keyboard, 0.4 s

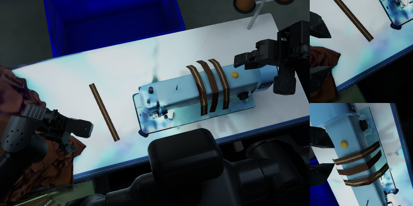R 281 935 432, -29 94 20, -95 -30 3, 33. L -276 1096 223, 9 100 2, -25 4 -97, 59. Camera 1252, 0 95 31, 100 0 0

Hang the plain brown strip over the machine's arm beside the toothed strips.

R> d62 r10 w52 i3 e11 j3 L> d73 f54 w25 k1 e34 j2 x14
